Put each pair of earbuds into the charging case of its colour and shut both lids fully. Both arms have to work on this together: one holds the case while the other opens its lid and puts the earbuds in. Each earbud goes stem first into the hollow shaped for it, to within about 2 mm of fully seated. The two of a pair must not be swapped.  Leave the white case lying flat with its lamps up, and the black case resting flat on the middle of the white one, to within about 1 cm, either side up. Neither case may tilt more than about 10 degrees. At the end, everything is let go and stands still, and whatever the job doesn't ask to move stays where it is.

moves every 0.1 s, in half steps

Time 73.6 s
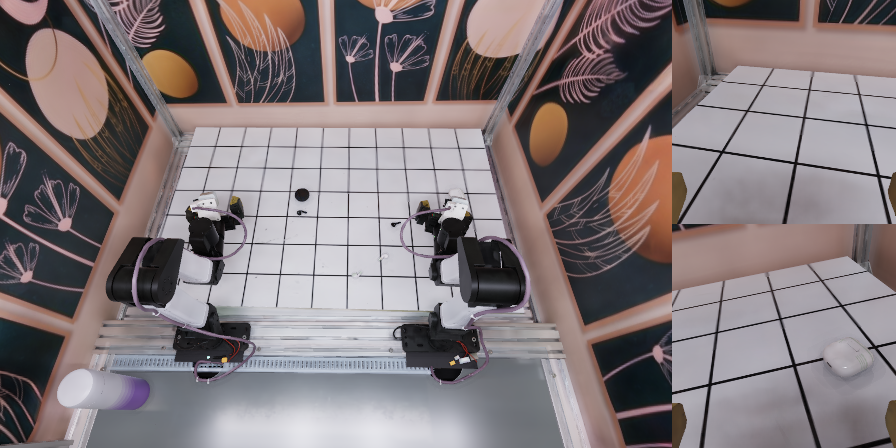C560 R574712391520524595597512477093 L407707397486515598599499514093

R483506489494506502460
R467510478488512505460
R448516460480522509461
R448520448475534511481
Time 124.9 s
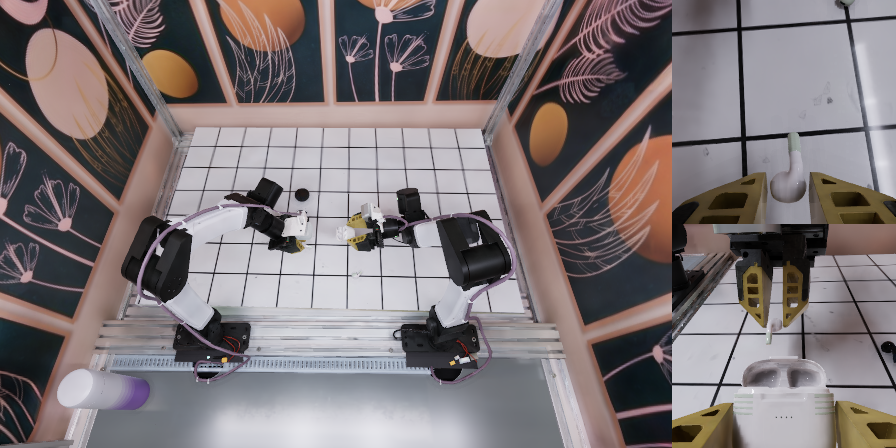C560 R502710368402521500500503600045 L471720364561579492487500401015

R447490513504492510490 L433446519523496517500
R431490513505488512490 L417436522525494519500
R445484515506492510490 L433442521525494515500
R441472525511492512490 L433442517523496515500
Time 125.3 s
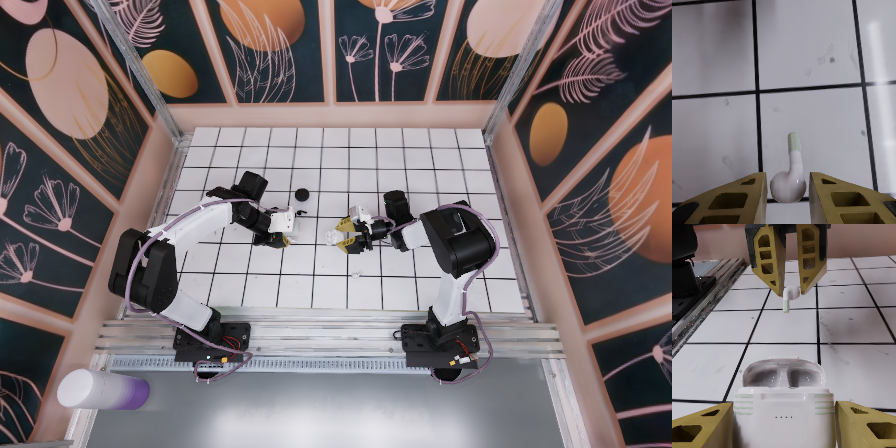C560 R493713367402517493494507600045 L460714366555584499489506401015

R433468529513492515490 L429444515521496519500
R419472530511490516490 L417436518523494521500
R437476523509492514490 L433442515521496517500
R433472523509492514490 L433442513521496519500
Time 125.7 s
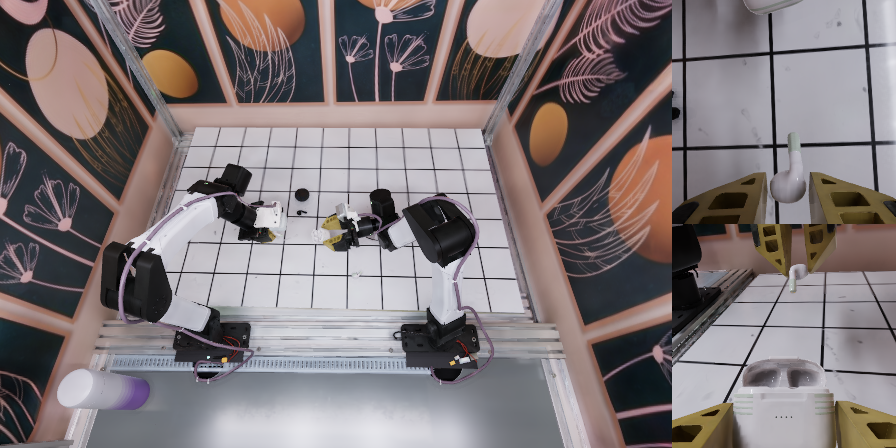C560 R484713369402512487487506599045 L451707367548587505491510401015

R423470526509490516490 L426442511521496523500
R417474524509490516490 L425440514523494523500
R411476520507488518490 L455446518523494519500
R411476520507490518490 L485456519519496517500
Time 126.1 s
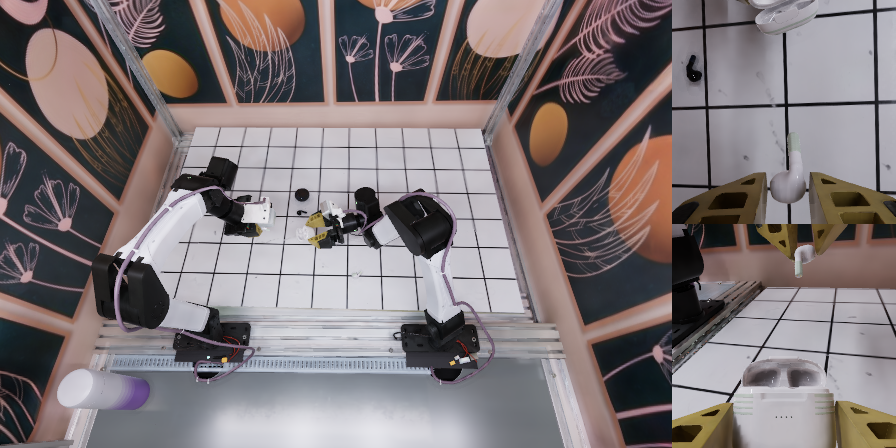C560 R472713371403507479479505598045 L443701369541590511492515402015

R417474522507490518490 L503466520515496513500
R443474515507496514490 L523478523512496509500
R471474511506500510490 L533492524508494508500
R486476511506502508490 L537500526506492506500
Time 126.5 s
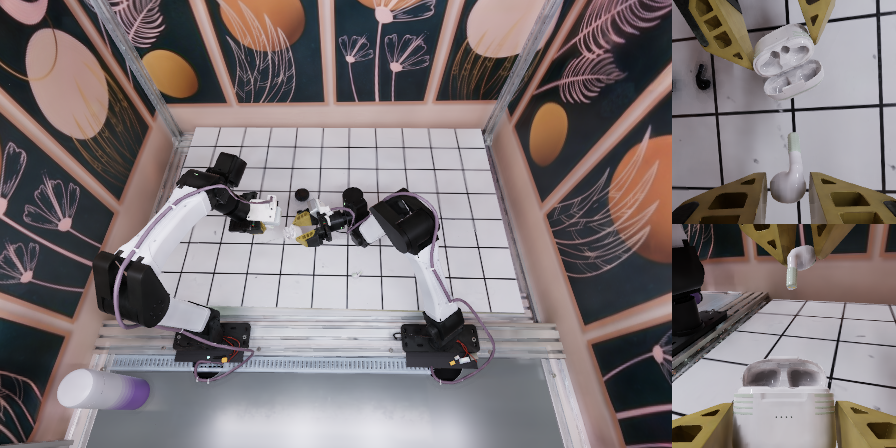C560 R464712371403503474474504596045 L447699369538592511488516402015

R489478513506504508490 L533500530508490504500
R489480513506504506490 L522490533514490501500
R489482513506504506490 L518490537516490499500
R490486510506504504490 L516492537518490499500
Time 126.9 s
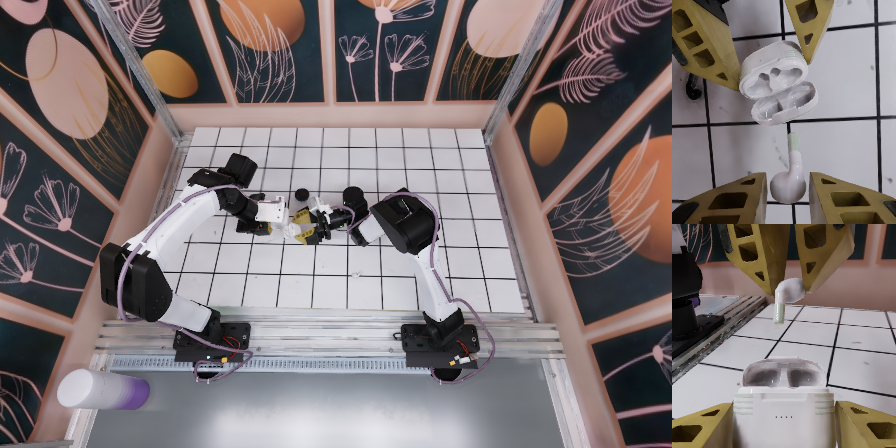C560 R464710372403501475475502597045 L451701370536593509489514402015

R492492506 L516498535516492499500
R496498502 L516502533516492499500
L515506529514492501500
L513510527512492501500
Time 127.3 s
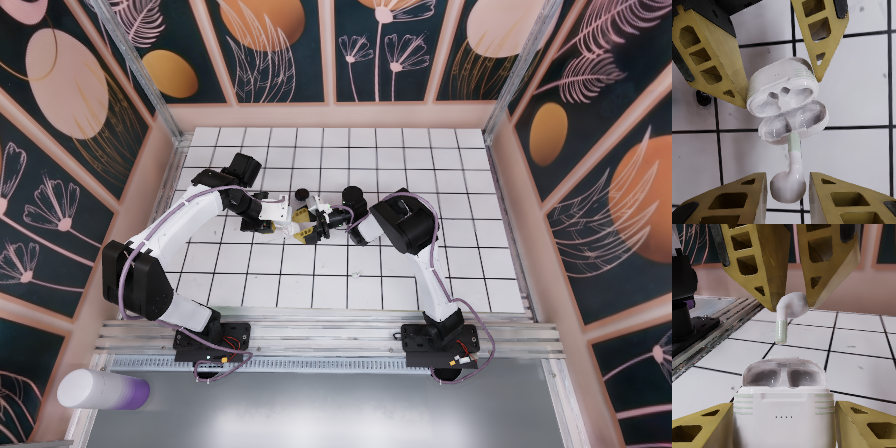C560 R463710373403501476476501597045 L453701371537592511489516402015

L511510524510492502500
L505508522510492502500
L501506520510494502500
L501504518510494502500
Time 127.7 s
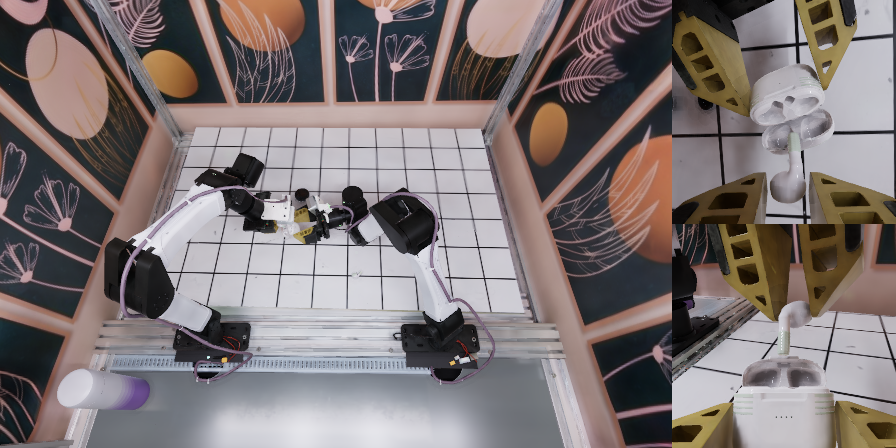C560 R463710373403501476476501597045 L454702372537592512490516402015

L501504518510494502500
L501504518510494502500
L501502516508494502500
L501498512508496500500
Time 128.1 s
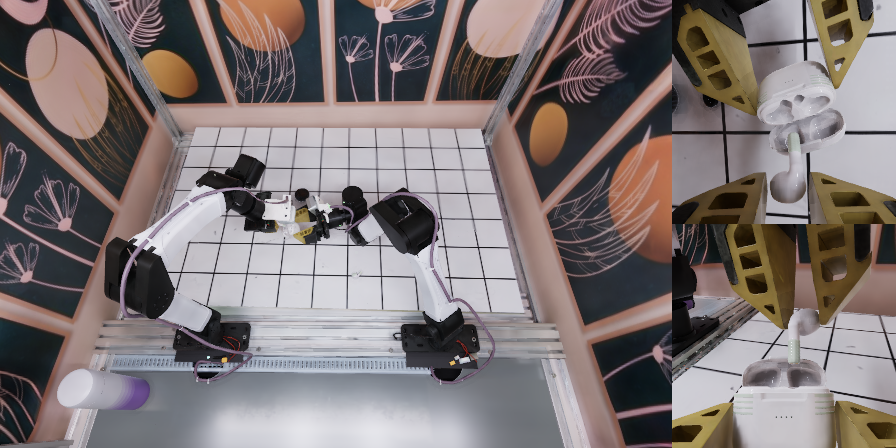C560 R463710373403501476476501597045 L454703373536592515492519402015

L500496508506498500500
L500496502
L500494500
L500494498
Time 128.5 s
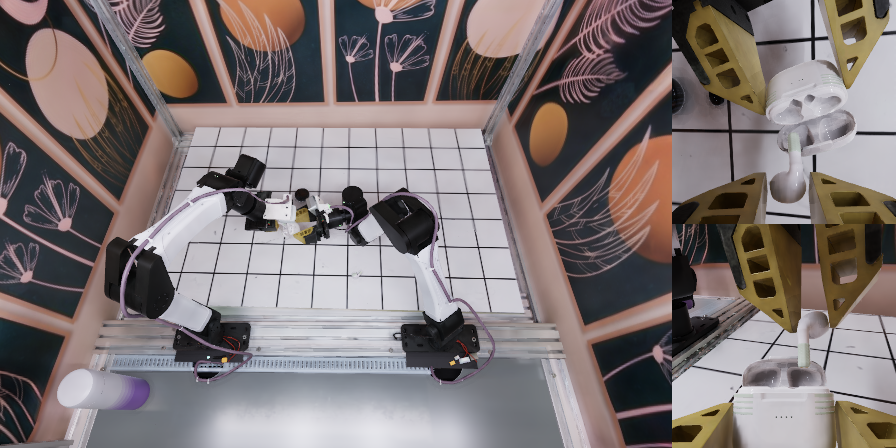C560 R463710373403501476476501597045 L454704374535592516492520402015

L500494498
L500494498
L500494498
L500494498
L500494498
L500496498
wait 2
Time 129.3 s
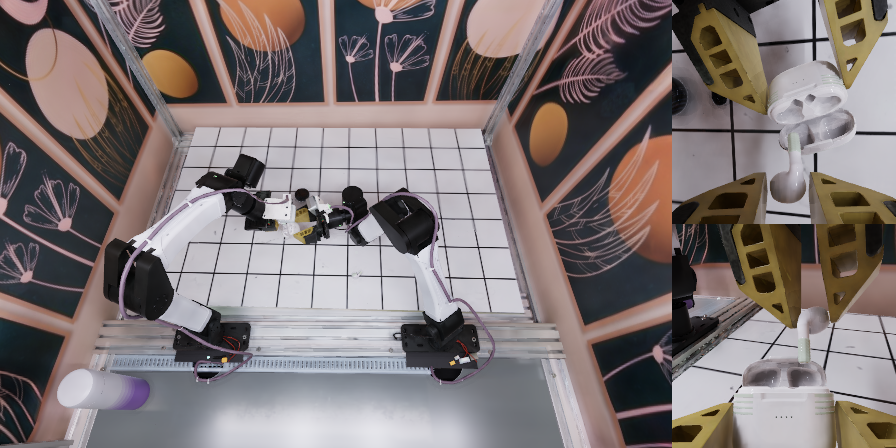C560 R463710373403501476476501597045 L454703374536592517492521403015

hold
L506500498
L512498497
L516504499
L514508503
L508508506
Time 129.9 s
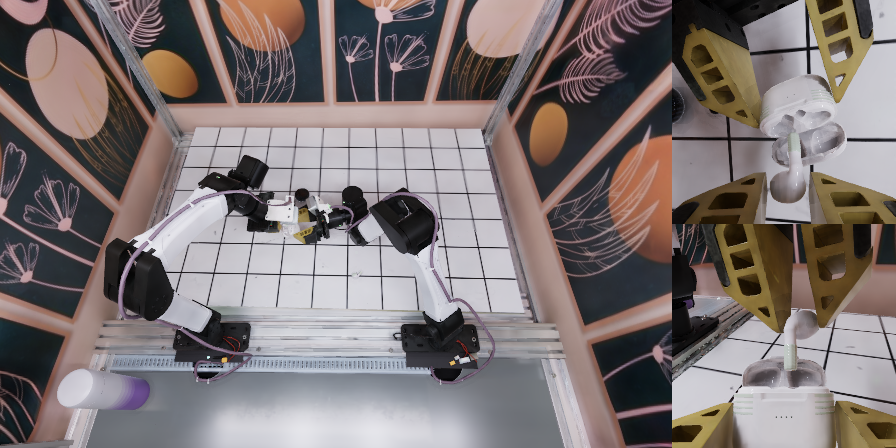C560 R463710373403501476476501597045 L456703373536592516491521403015

L506510510
L508514510
L508518510
L510520510
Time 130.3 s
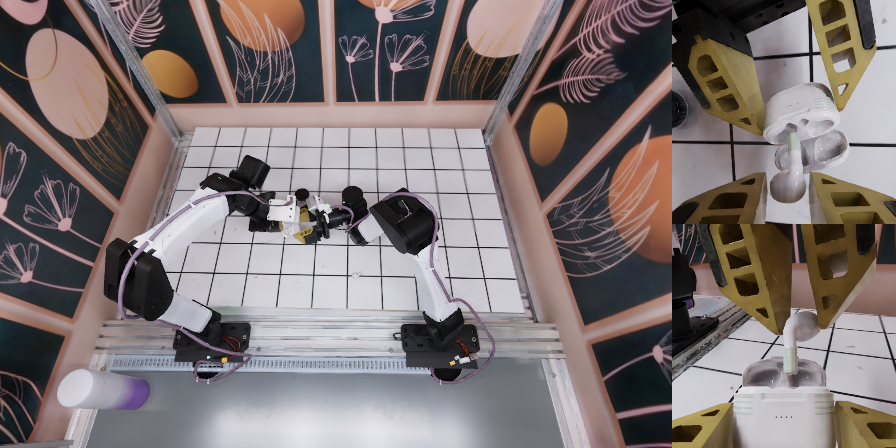C560 R463710373403501476476501597045 L457703373537591517491522403015

L506522510
L502520510
L500520508
L500520508
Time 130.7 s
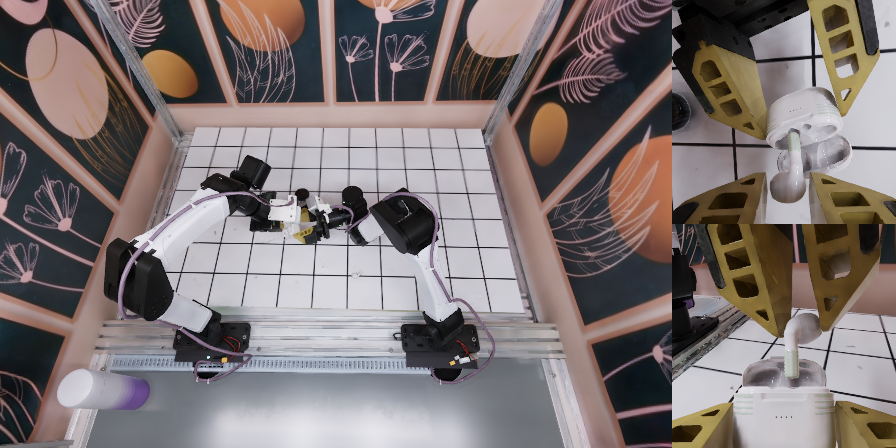C560 R463710373403501476476501597045 L458703374537591518491523403015

L500520508
L500520508
L500518506
L500514504
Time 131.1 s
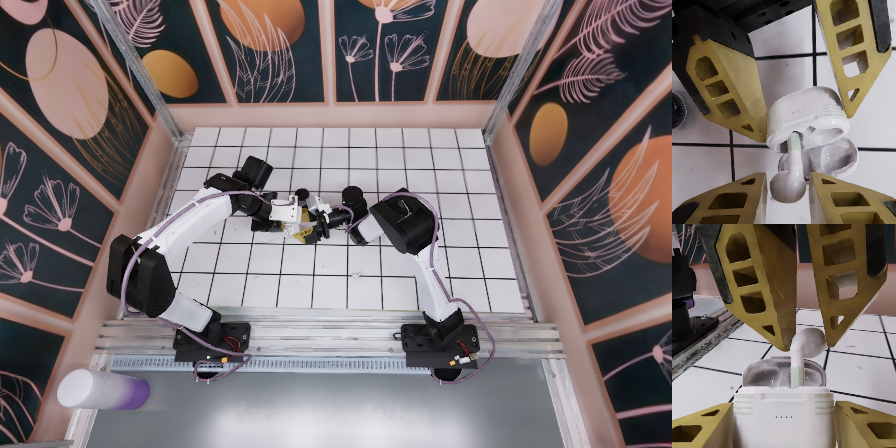C560 R463710373403501476476501597045 L458705374536592517492521403015

L500506502
hold
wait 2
L504500498
L508502498
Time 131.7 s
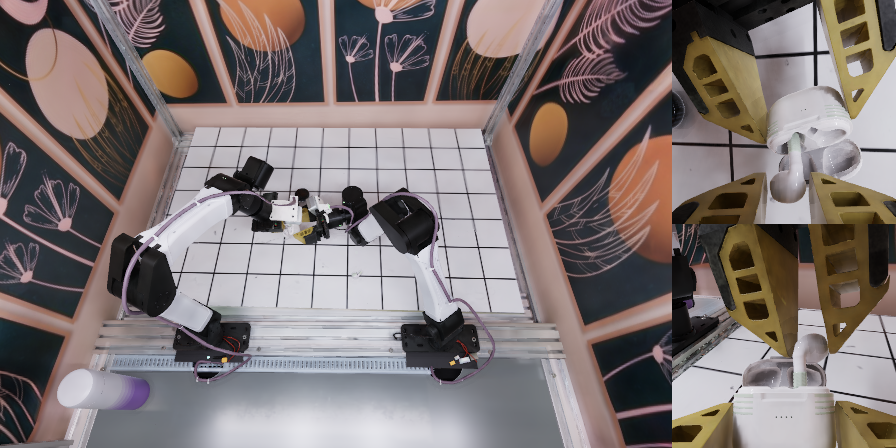C560 R463710373403501476476501597045 L458705375536592517492521403015

L512502497
L512502497
L512506499
L512506501
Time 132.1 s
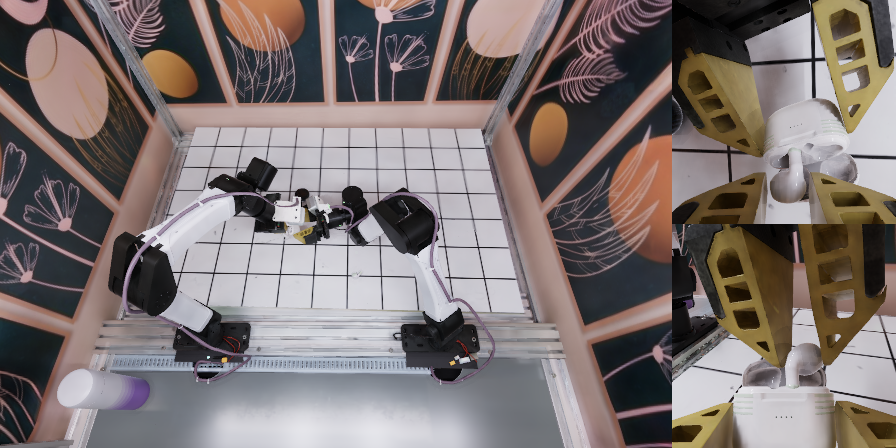C560 R463710373403501476476501597045 L460706374535592517492521403015

L512510501
L512510503
L508508502
L506504502
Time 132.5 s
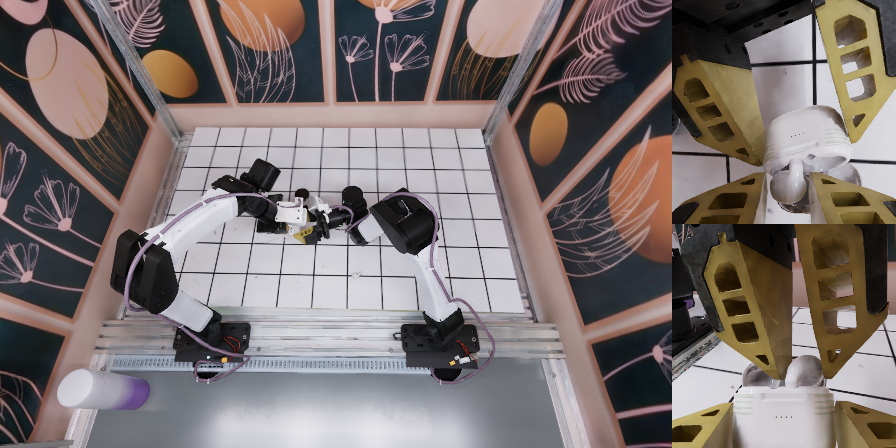C560 R463710373403502476476502597045 L460707374535592517492521402015

L506502500
L506502500
L506502500
L506502500
L506502500
L506500500
L506500500
L506500500
L506500500
L504500500
L504500500
L504500500
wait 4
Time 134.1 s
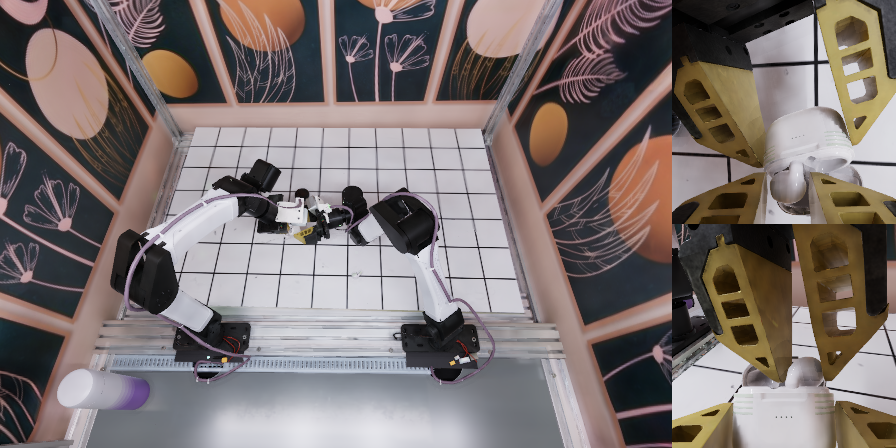C560 R463710373403502476476502597045 L461707375535592517492521403015

L502498498498500498514
L500496498498500498511
L498498494498500500506
L490500492
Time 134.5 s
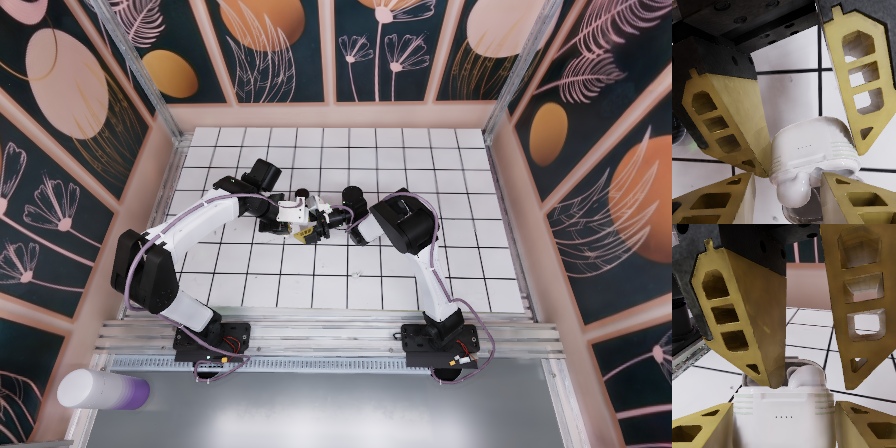C560 R463710373403501476476501597045 L462707375537591518492523403026

L490500492
L490500492
L490500492
L490500492
L490500492
L492500492
L492500492
L492500494
L492500496
L492500496
L490496496
L488492495
L484486495
L482480493
R502500504 L476470493
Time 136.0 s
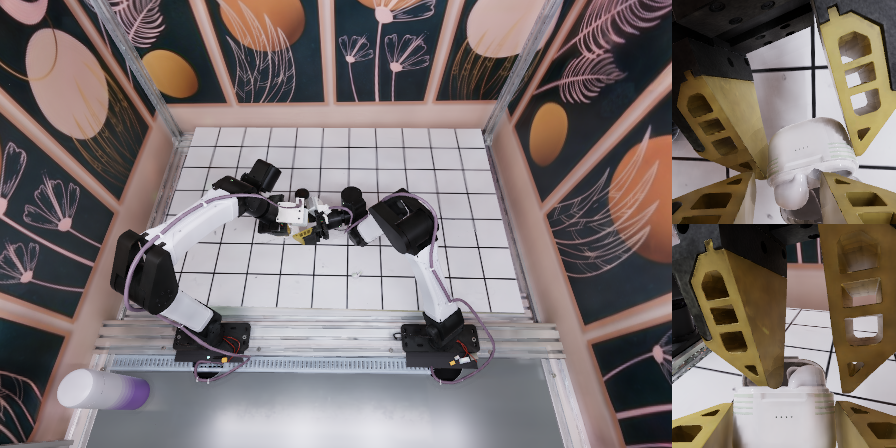C560 R462710372403501475475500597045 L461707374536592516492521402026

R504500506 L472460495
R504502506 L464450496
R502504504 L460442498
R528504501496504496490 L470448501508502500500
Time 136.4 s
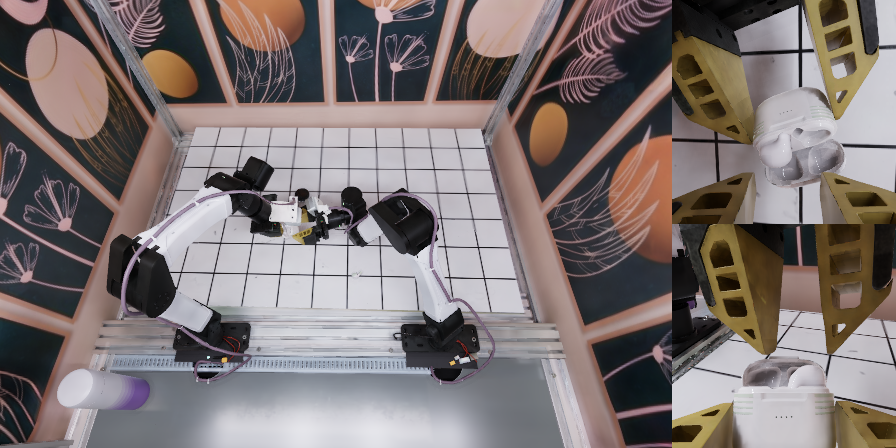C560 R462709372403501475475499597045 L456704372534593513494516401026

R554502499496510494490 L486454507510504496500
R580502496496516490490 L496462510512506495500
R592492494498520490490 L501466516512504493500
R588488492500520490490 L503464518514504493500
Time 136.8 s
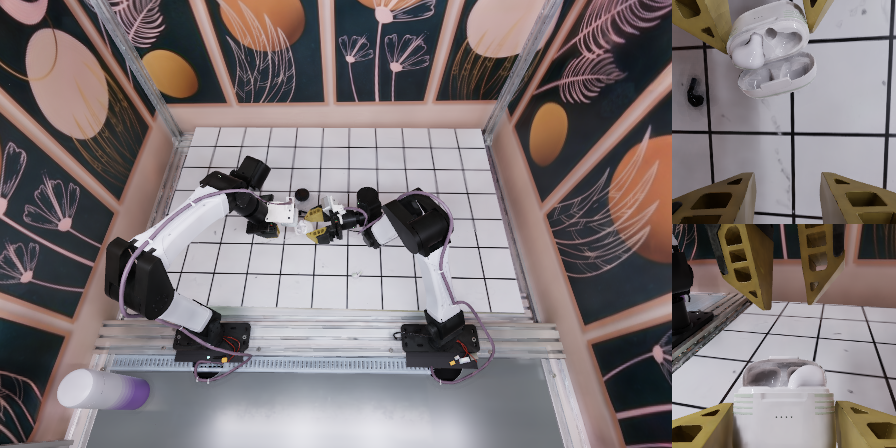C560 R474708373401503485485500599045 L455703370533594512493515401026

R588496490497518488490 L519472513516510499524
R588506488493518486490 L534484502518518507524
R591512486491518486490 L544502490515522515513
R565514483491512488490 L534508490513518515500
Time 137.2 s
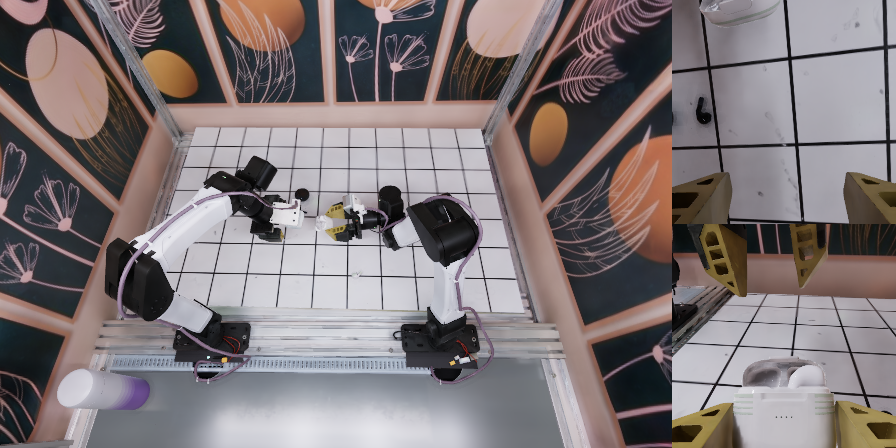C560 R489706374400507498498498600045 L460701368533594513485519403049

R563516479489510488490 L530514499513514519500
R571516477489510488490 L532522500513514523500
R585516470487512487490 L542528498513518525500
R567514473490508490490 L532526500511514522500
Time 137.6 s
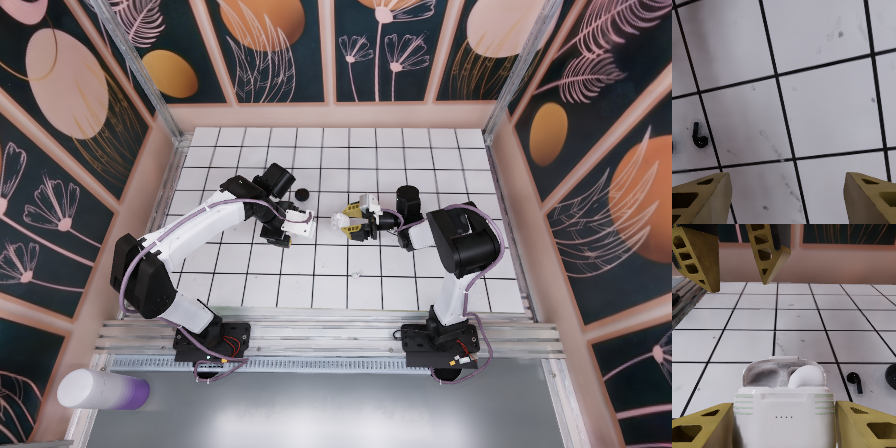C560 R500705376401511509508496600045 L466703365527596513473520406049

R565516469488506491490 L528526505513512521500
R568522463484506491490 L532526504513512523500
R582520458482508491490 L544530498515516525500
R564516461484504495490 L534526500513512521500
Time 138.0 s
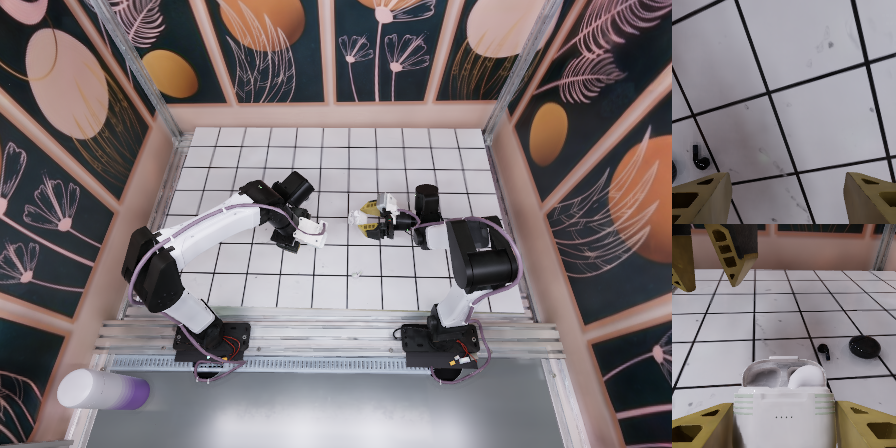C560 R513704377403516519519494598045 L471706362519597514462520410049

R560518455482502495490 L530528501513512521500
R562520451480504495490 L532526504513512523500
R576512452482506497490 L544530498513516525500
R556502461486504501490 L532528498511512522500
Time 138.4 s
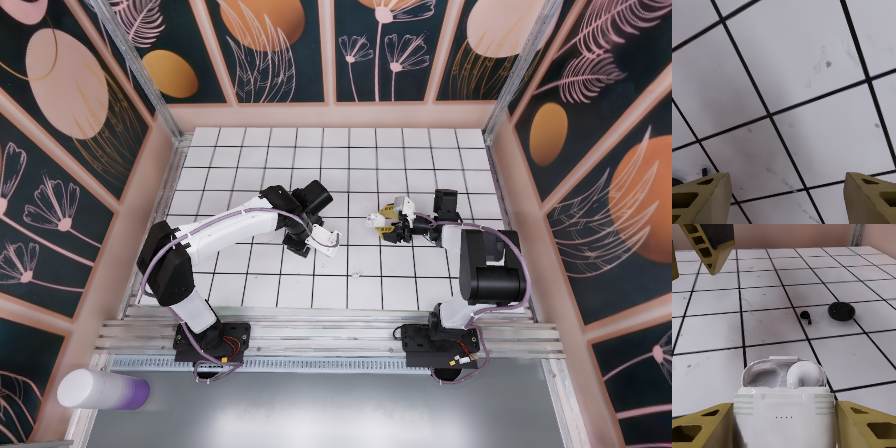C560 R523707375406522526526495596045 L477709361514598516454521414049

R520498461488494505490 L534532492513516527500
R494498458486490509490 L543536488516520533500
R486492463488488511490 L561544479518528539500
R489488471490490510490 L563552475518530543500
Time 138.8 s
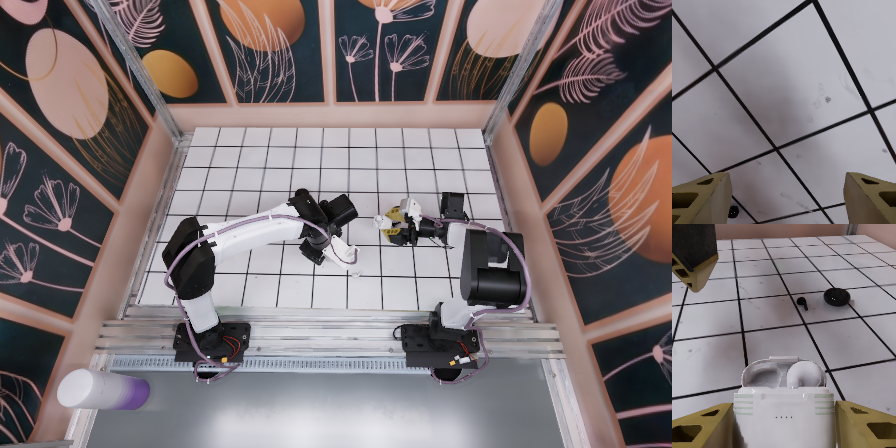C560 R528708374407526528528496596045 L488713356505598519440518422049

R489486473490490510490 L555550477518530545500
R489484475492492510490 L551546480520530545500
R489486478492492510490 L545540482520530543500
R491490482492494508490 L535536482518528541500
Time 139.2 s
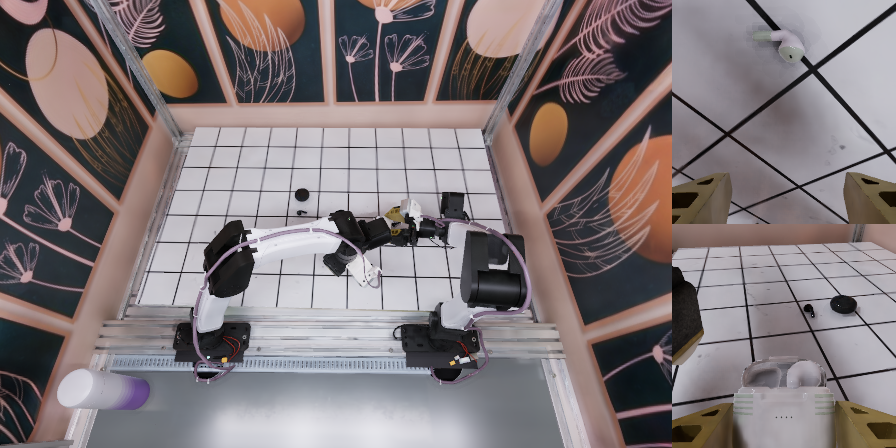C560 R527706372406523525525497597045 L500719351494597525426512434049

R493498486492496506490 L523532487516524539500
R496500492494498502490 L512530491516520535500
L504530494514518533500
L498530496513516531500
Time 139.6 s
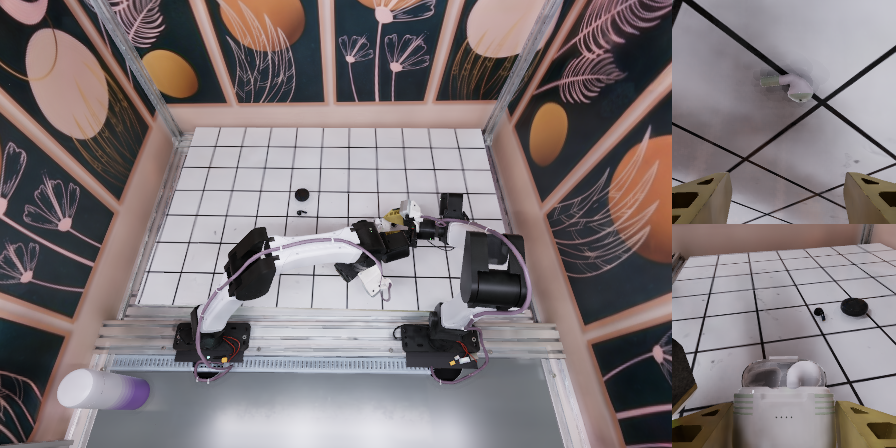C560 R526706370405522523524501597045 L506721348487595530420507441049

L498530498511514527500
L496528498511512525500
L496526498511512524500
L498526498511512524500
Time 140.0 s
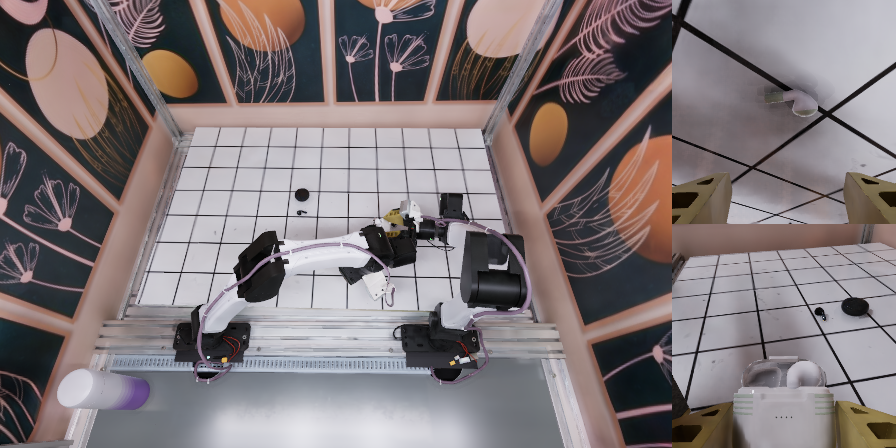C560 R526706370405522523524501597045 L508723348484593532417505444049

L498528496511512524500
L494528498509510522500
L488524501509508522500
L486520503509508520500
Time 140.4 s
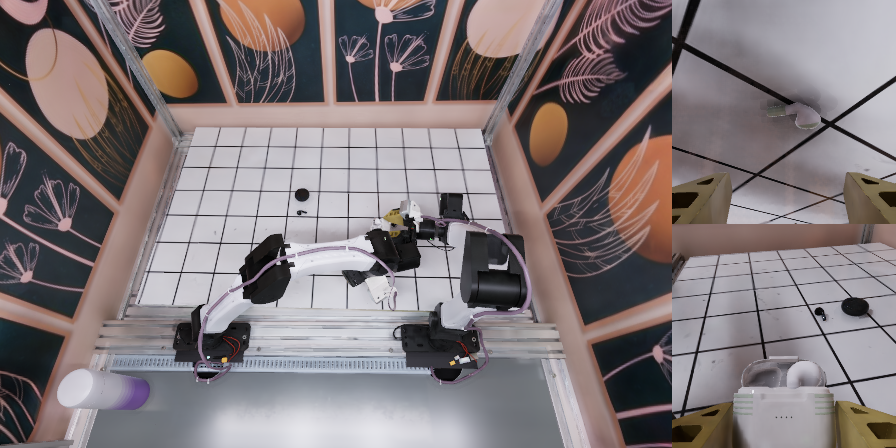C560 R526706370405522523524501597045 L509724347482593533416503446049

L486518505509506518500
L486520505509506518500
L486520503509506516500
L488518503507506514500
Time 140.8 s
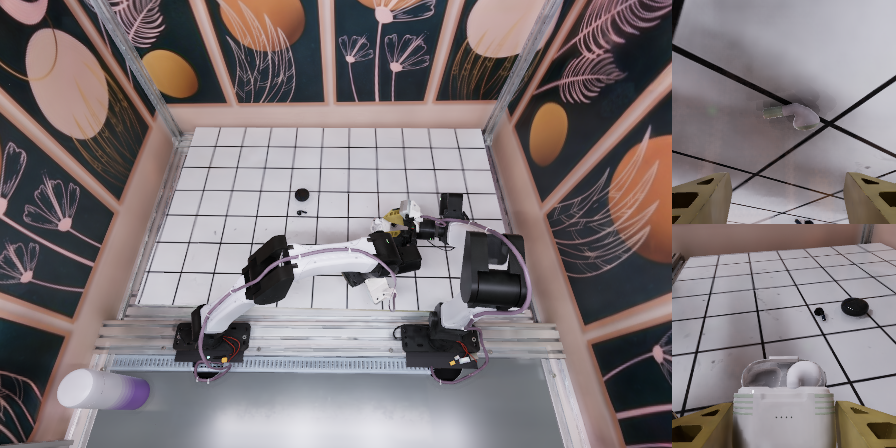C560 R526706370405522523524501597045 L509726347479591535415501448049

L490510502504504510500
L492504502502502506500
L494504502
L496502500
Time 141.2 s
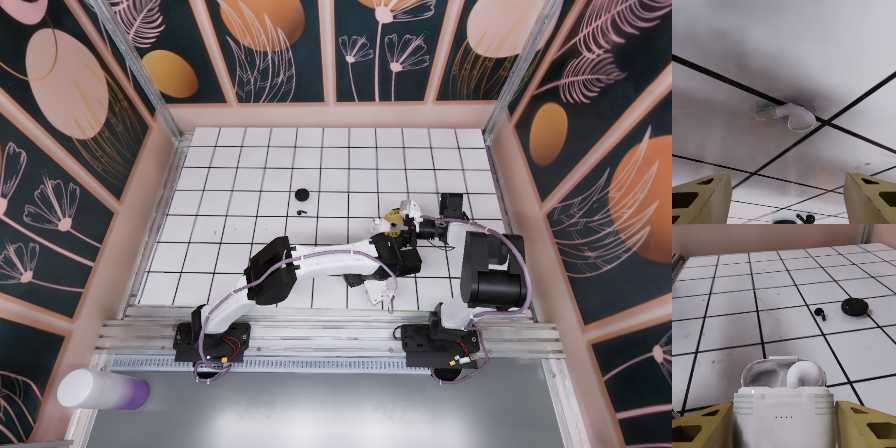C560 R526706371405522523524501597045 L508726347477590537414499449049

hold
hold
hold
hold
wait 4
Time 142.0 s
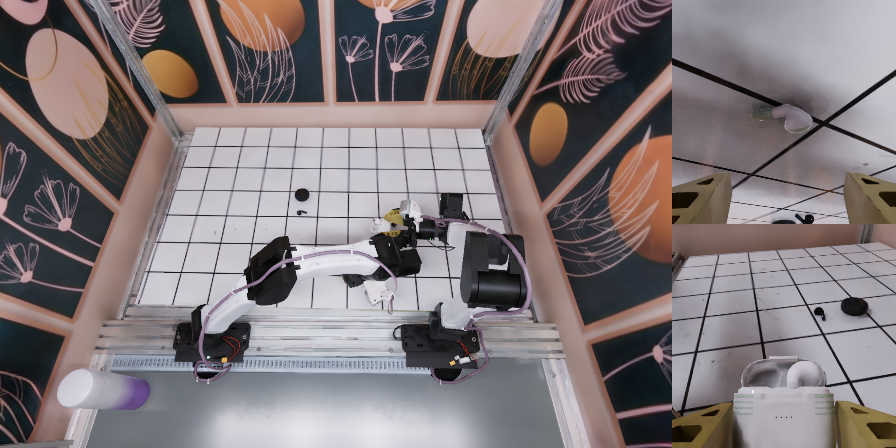C560 R526706371405522523524501597045 L507727347476590537414498449049

hold
hold
L504514498
L506526498
L508534498
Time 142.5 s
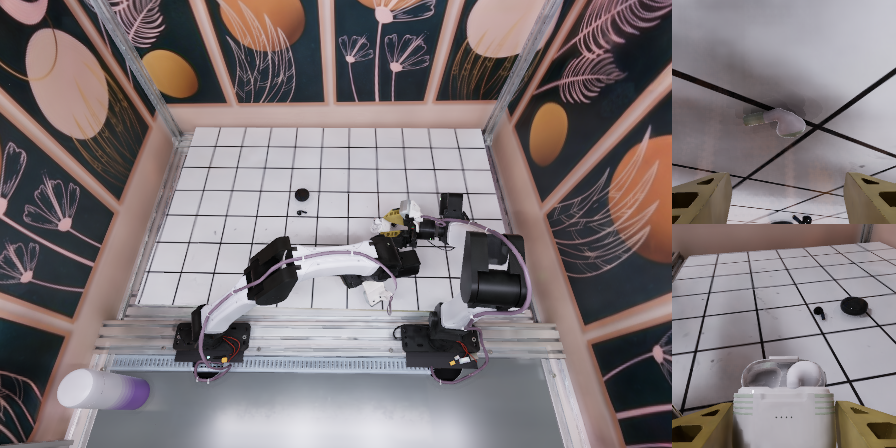C560 R526706371405522523524501597045 L506728347475589537414497449049

L514536499
L518534499
L518524499
L516516499502500494500
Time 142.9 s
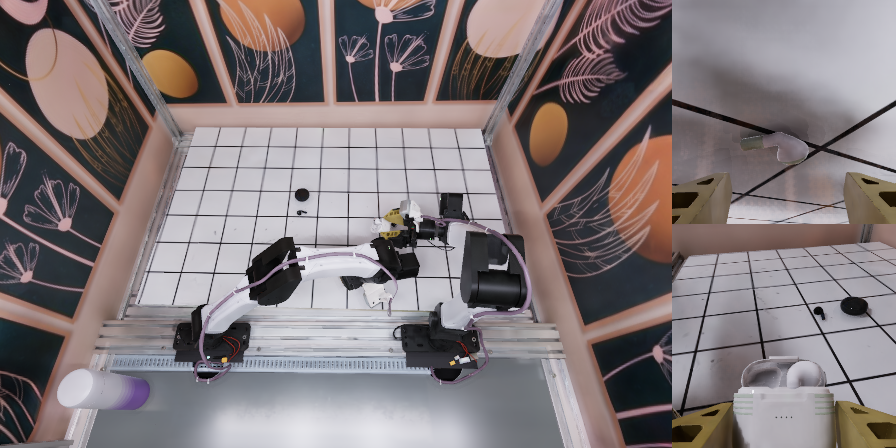C560 R526706371405522523524501597045 L507731347474589537414496449049

L514518499
L514522497
L514520497
L514522499
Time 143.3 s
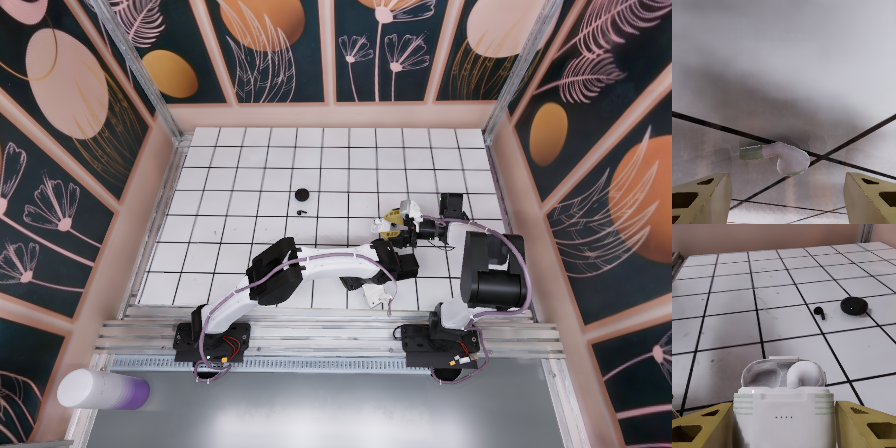C560 R526706371405522523524501597045 L507733347475589537414497449049

L514526499
L514524499
L514520499
L514514499
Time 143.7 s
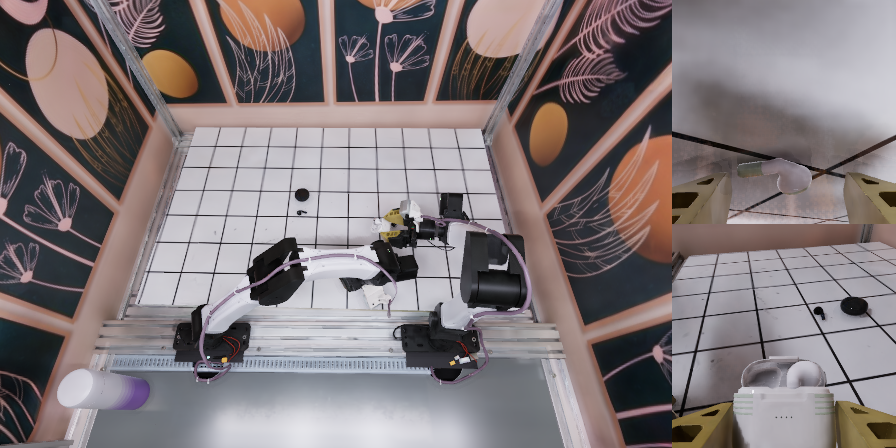C560 R526706371405522523524501597045 L507734347475589537414497449049

L514510497
L512510497
L510510498
L508506498
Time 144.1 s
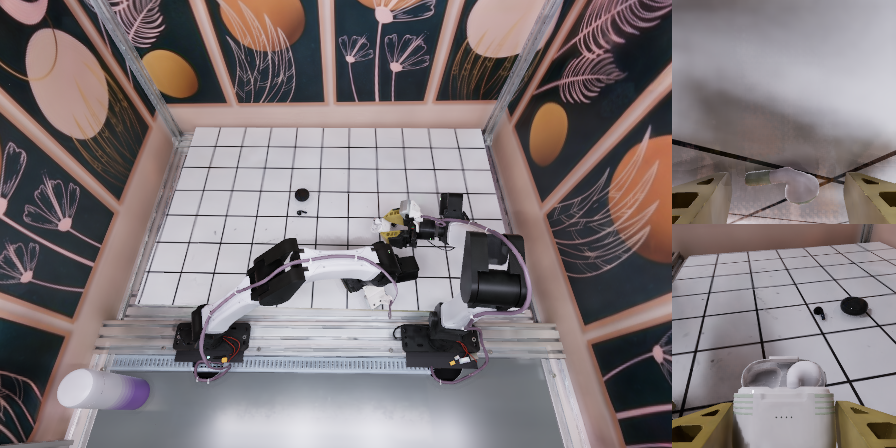C560 R526706371405522523524501597045 L508735347476590537414498449049

L506504500
L504504500
L504504500
L504504500
L504504500
L504504500
L504504500
L504504500
L504502500498498498477
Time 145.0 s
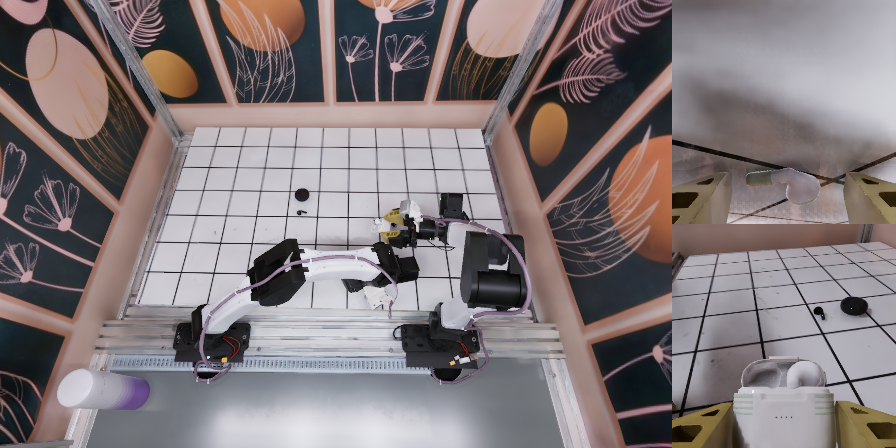C560 R526706371405522523524501597045 L508735347476589538414498449049

L502500500498498498477
L496500498498498502488
L496500498
L496500498
L496498498
L496500498496500502506
L496500496
L496500498
L496500498
L494484498
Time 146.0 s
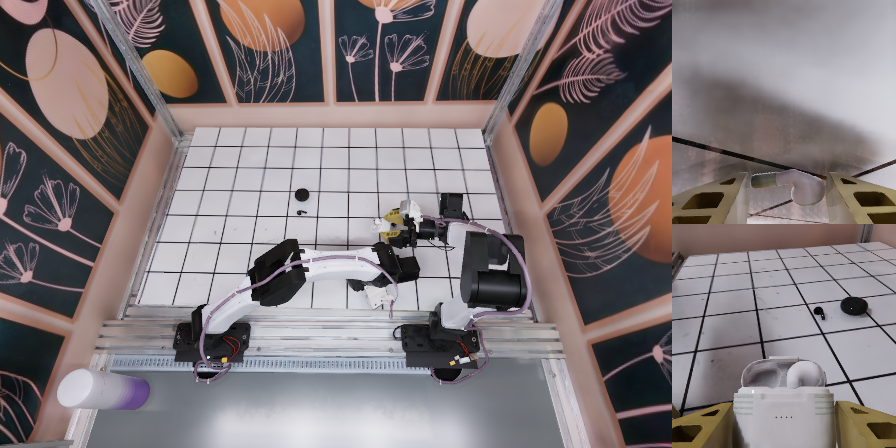C560 R526706371405522523524501597045 L509735347477589539414500449031

L492466498
L478446503489494488500
L464424508481488477500
L450418510474484465500
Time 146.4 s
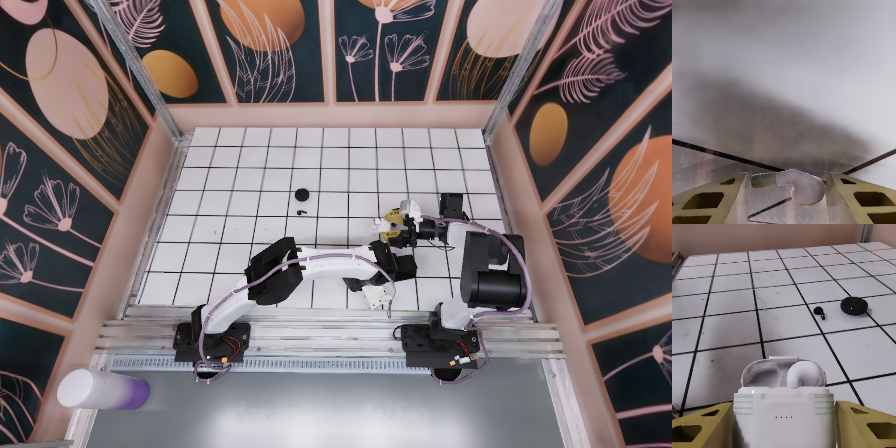C560 R526706371405522523524501597045 L506735346478592532415498447031

L451410520472482455500
L461418526473482447500
L471434521475484445500
L473450515475488445500
